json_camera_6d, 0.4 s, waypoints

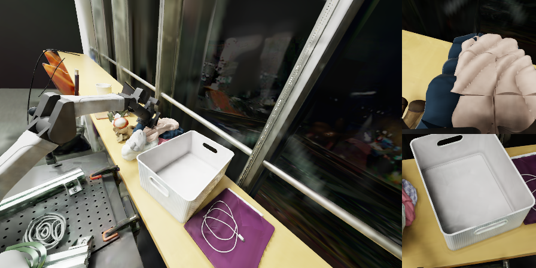R -298 -36 830, 21 27 94, 87 38 -30, 63. Camera 566, 21 -85 -49
{"arm": {"position": [-0.298, -0.036, 0.830], "rotation": [0.443, -0.882, 0.160, 0.873, 0.384, -0.302], "gripper": 0.063}}

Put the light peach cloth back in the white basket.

{"arm": {"position": [-0.297, -0.023, 0.856], "rotation": [0.450, -0.884, 0.131, 0.866, 0.395, -0.306], "gripper": 0.023}}
